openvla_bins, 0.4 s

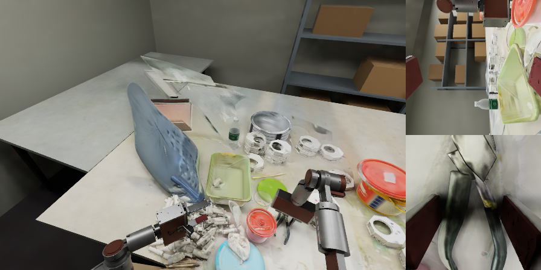R 359 377 853, -4 77 64, 87 34 -36, 48. L 4 269 679, 90 -25 35, -2 78 62, 84. Base. Camera 838, 1 -78 -62

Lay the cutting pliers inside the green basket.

128 100 101 127 110 113 13 128 128 128 128 128 128 254 128 128 128
